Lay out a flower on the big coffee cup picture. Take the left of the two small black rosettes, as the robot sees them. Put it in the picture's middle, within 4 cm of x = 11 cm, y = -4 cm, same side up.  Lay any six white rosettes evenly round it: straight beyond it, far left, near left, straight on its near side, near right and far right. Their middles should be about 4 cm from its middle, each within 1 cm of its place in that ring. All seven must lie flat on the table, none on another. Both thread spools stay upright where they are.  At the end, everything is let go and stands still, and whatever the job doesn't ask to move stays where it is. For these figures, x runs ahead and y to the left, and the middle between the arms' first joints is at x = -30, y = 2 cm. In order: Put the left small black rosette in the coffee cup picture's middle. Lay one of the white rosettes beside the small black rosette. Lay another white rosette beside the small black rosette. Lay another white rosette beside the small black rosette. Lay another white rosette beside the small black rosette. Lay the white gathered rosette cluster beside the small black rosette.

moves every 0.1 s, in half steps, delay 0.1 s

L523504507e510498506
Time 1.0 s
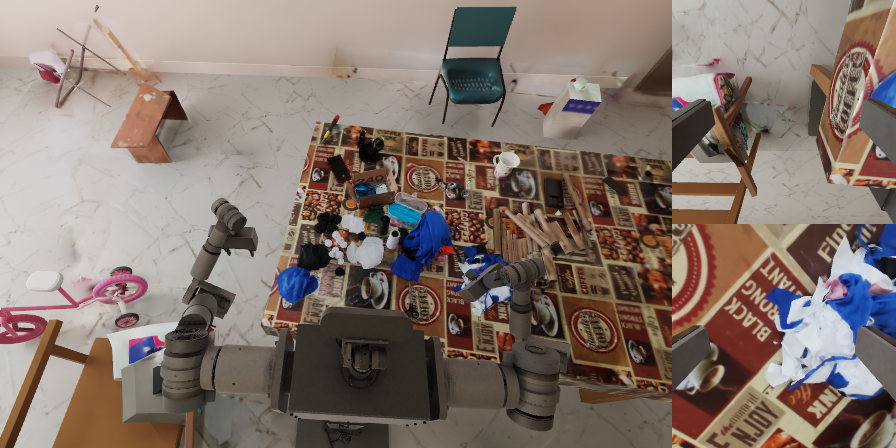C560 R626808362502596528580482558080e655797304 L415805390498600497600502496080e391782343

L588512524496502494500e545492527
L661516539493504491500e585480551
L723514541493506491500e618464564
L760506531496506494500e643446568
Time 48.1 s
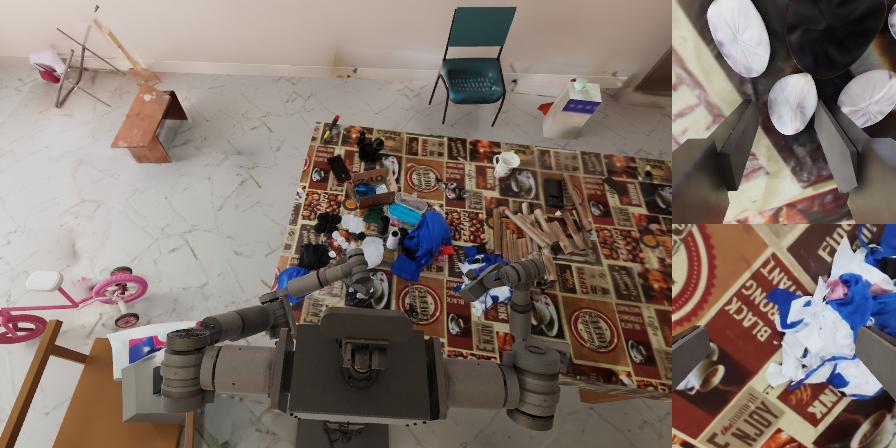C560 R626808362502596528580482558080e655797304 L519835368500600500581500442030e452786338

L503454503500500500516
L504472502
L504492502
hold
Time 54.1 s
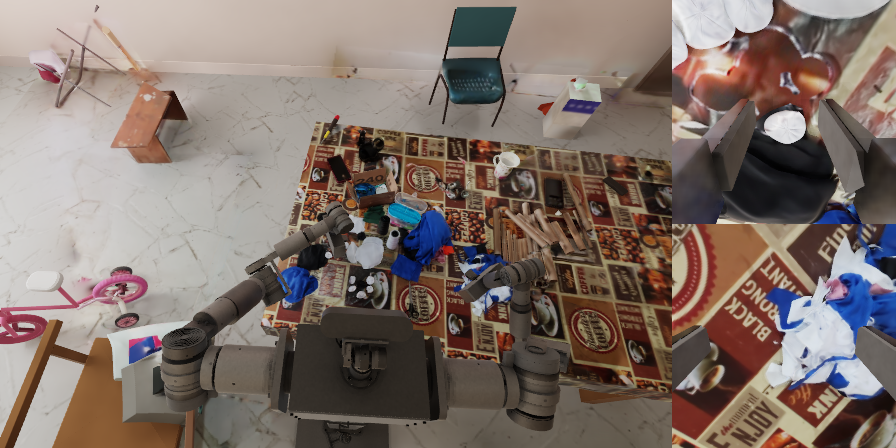C560 R626808362502596528580482558080e655797304 L502830407500600500531500405049e442767358

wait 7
Le500500500
L502500501500494500500e500498500
L503500503500486500500e502496501
L504502506500482500500e504494502
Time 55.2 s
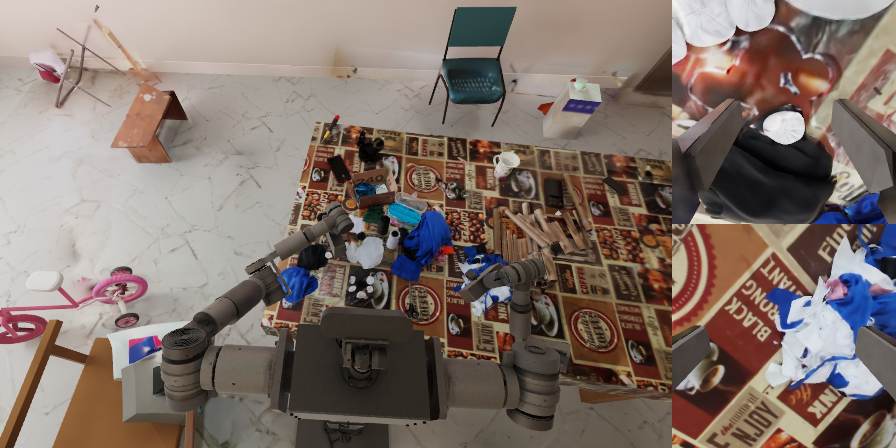C560 R626808362502596528580482558080e655797304 L502830408500600499535499406049e442767358

L508502508502476501500e506492502
L510500508502470501500e507490503
L510500508500466500500e509488504
L511500511500464500500e509486504
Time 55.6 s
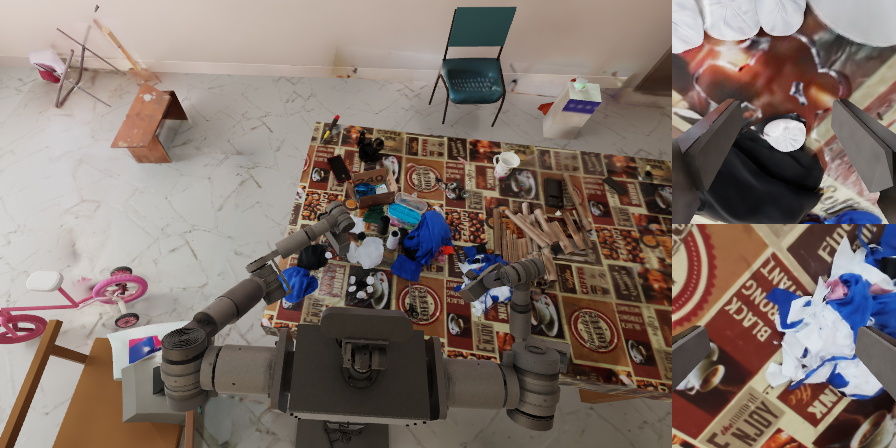C560 R626808362502596528580482558080e655797304 L503831409500600500554500416049e443765358

L512500512503460499500e511484505
L512500514503456499500e509486504
L509502515502454501500e513482505
L512500514502452501500e516480504
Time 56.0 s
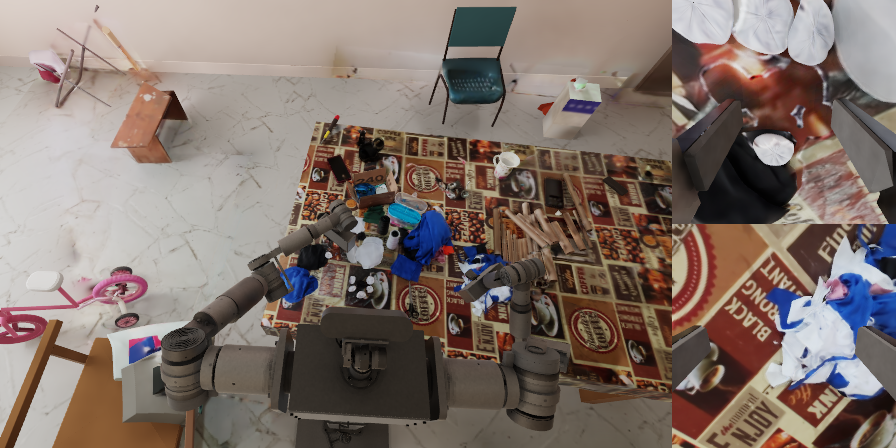C560 R626808362502596528580482558080e655797304 L505831412500600501579500438049e445762359

L511498515503452499500e516480504
L511500515503450499500e514480504
L508500516502450501500e516478504
L508498516503452499500e516480504
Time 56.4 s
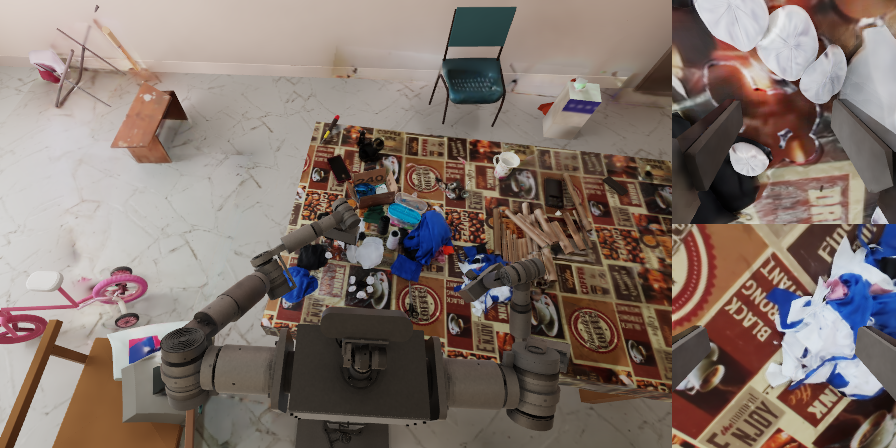C560 R626808362502596528580482558080e655797304 L507832415500600502597501474049e448758360

L508496516503452499500e512482503
L506498516503452499500e514482504
L509496515503454499500e512482503
L505498515503458499500e510484502
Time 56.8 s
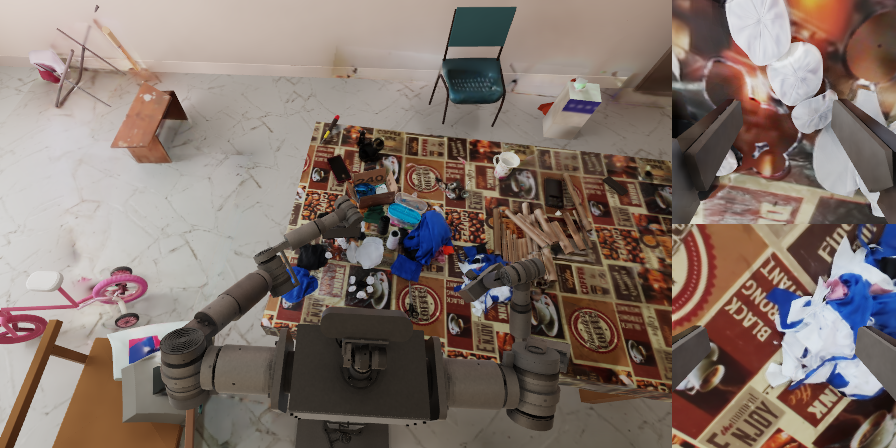C560 R626808362502596528580482558080e655797304 L509832419500600504599500517049e451753361

L505496515505462498500e507486503
L504496512503464499500e506488502
L502498512503468499500e511486500
L502498510503474499500e506490500
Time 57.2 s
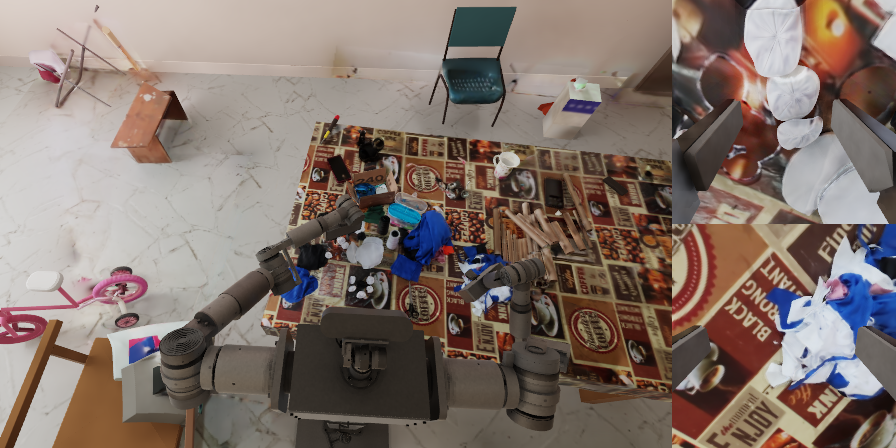C560 R626808362502596528580482558080e655797304 L510832422499600506590498544049e453751361

L501498509503480499500e506492500
L501496507501486498500e504494500
L501498503500492500500e504496500
Le502498501
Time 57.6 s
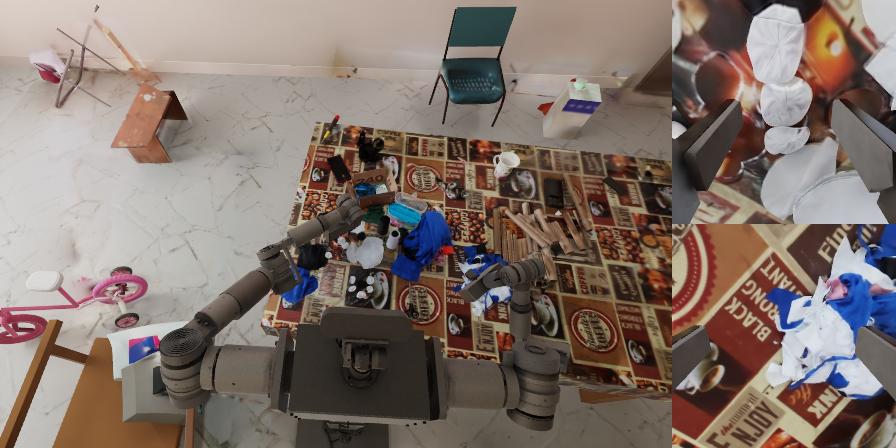C560 R626808362502596528580482558080e655797304 L510831423499600507584497554049e454749361

hold
hold
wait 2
L501512498500502500494
L499524497500502500494
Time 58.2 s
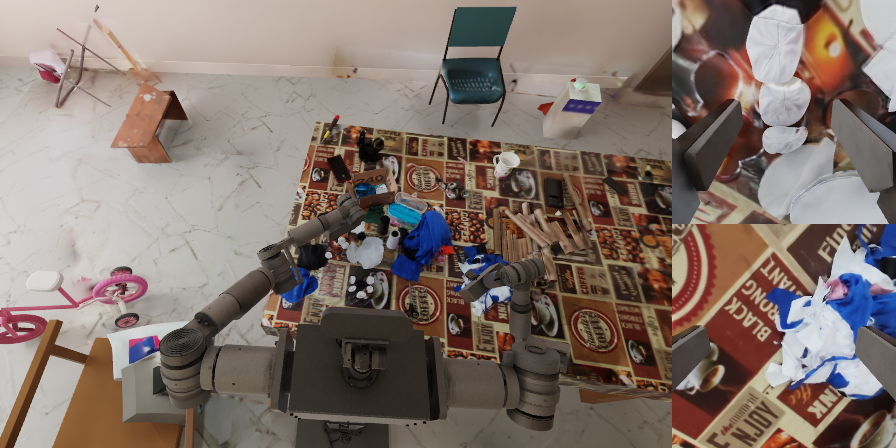C560 R626808362502596528580482558080e655797304 L510831423499600507584497554047e455749361

L498526495
L500526496
L501526498e509518489
L501514498e506516490
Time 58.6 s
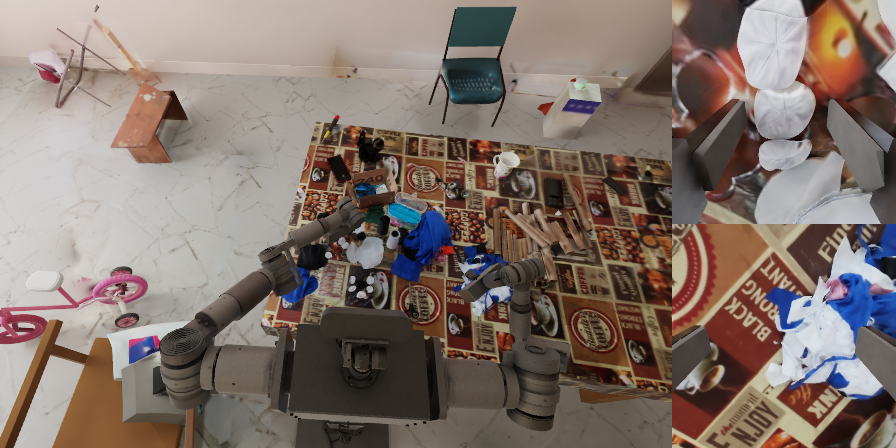C560 R626808362502596528580482558080e655797304 L510836424499600508584497554044e455751361

L504506495
hold
L500500500500500500479e499508497
L501502498500500500479
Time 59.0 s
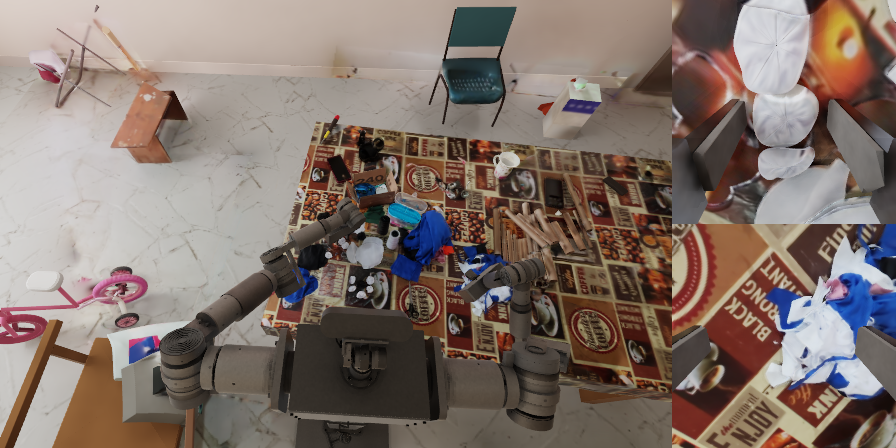C560 R626808362502596528580482558080e655797304 L510837423499600507584497553039e456751360

L501502498501500498490
L497496497500500500491
L498500499500500500491e508500497
L496492505e500502500
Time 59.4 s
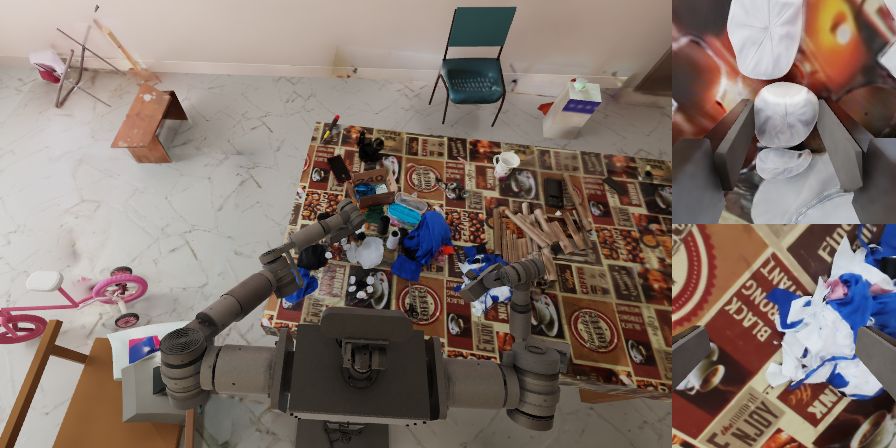C560 R626808362502596528580482558080e655797304 L511836422500600508584496553033e455752360

L496482505e497496503
L496452505
L498426504
L500452504
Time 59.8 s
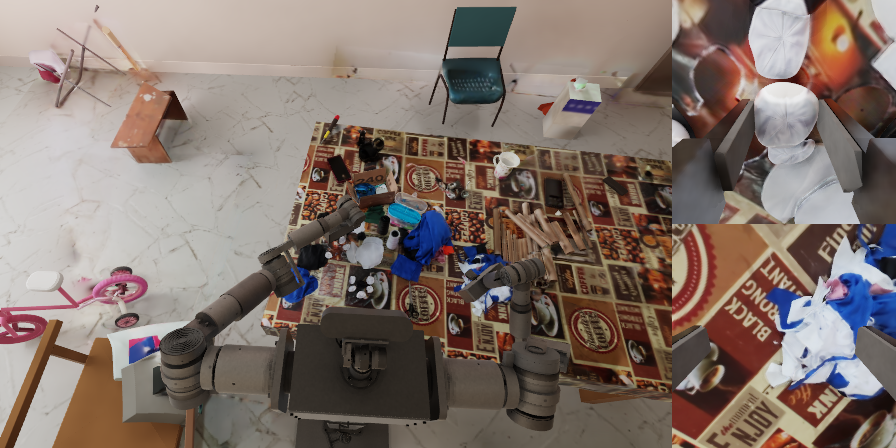C560 R626808362502596528580482558080e655797304 L510830422499600507584497553033e455752360

L500488504
hold
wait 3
L506502492500502500490e499506497
L522508468500506500490e499522491
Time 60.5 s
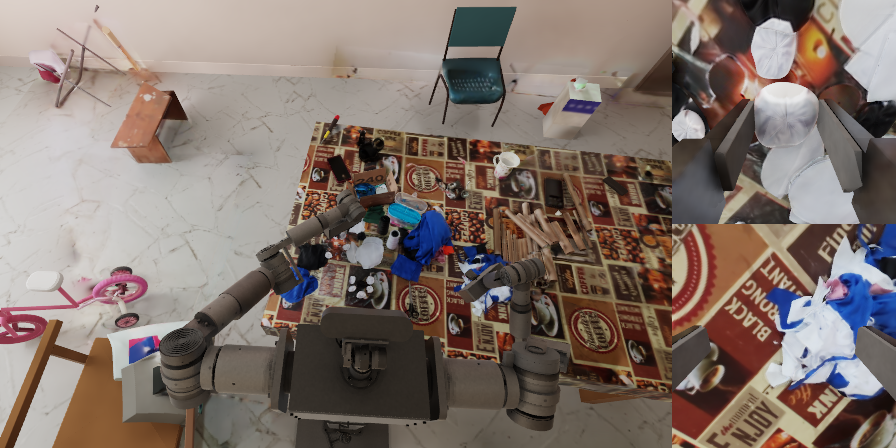C560 R626808362502596528580482558080e655797304 L510825423500600508585496553033e454751361

L544518436500510500490e501542483
L560524408501514498490e503558473
L567524387500516496490e503566467
L565522375498516495490e505566463
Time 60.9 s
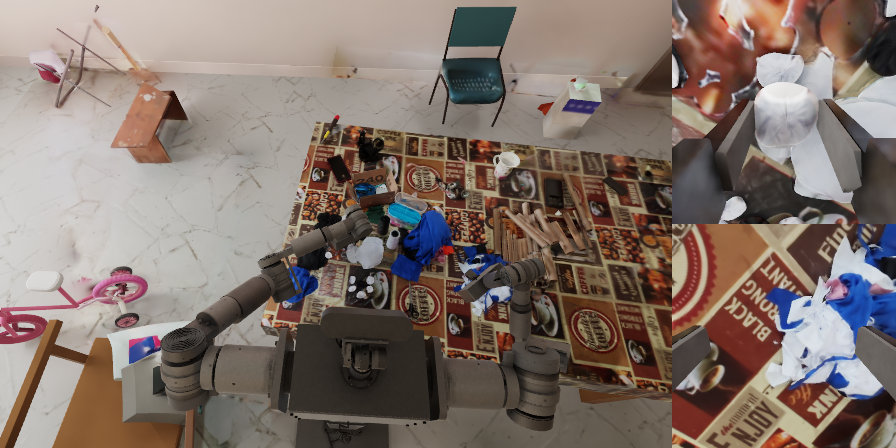C560 R626808362502596528580482558080e655797304 L522829405502600508589495546032e454761356

L556516382498514495490e504558465
L544508399499512493490e502546468
L524504436498508495490e500530478
L509504473e501512492
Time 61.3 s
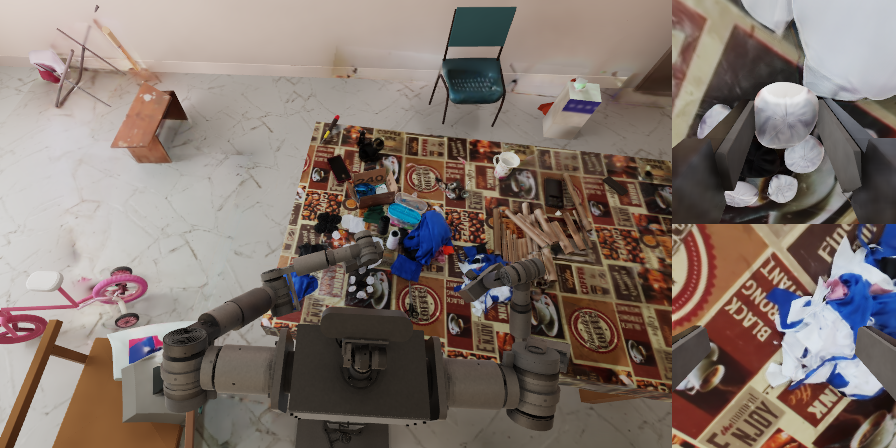C560 R626808362502596528580482558080e655797304 L531830385506600507592492538032e454770351

L502502494
hold
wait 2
L503510499
L505522498502500501490
